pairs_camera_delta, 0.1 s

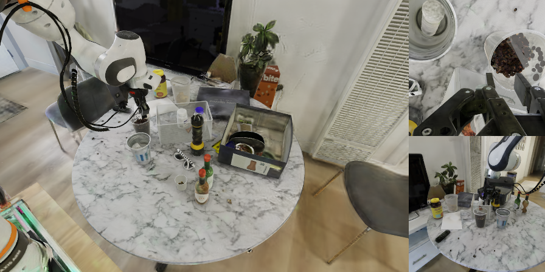R -265 -98 937, -9 62 78, -51 -70 50, 31. Camera 762, 2 -72 -70

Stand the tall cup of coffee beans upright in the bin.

position x=-3 y=+9 z=+3 rotation rx=-0.2 ry=-0.2 rz=+0.0 grip=+1
